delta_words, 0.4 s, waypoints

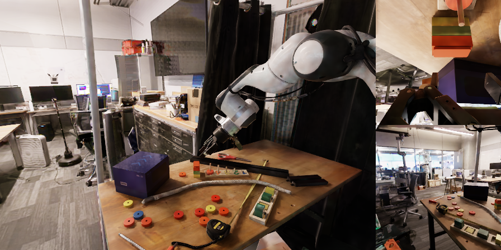R 57 370 856, -70 72 1, -3 -2 -100, 60. Camera 487, -1 25 97, 100 3 0

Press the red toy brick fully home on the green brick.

R left 24 down 26 away 8 tipaway 1 close 58
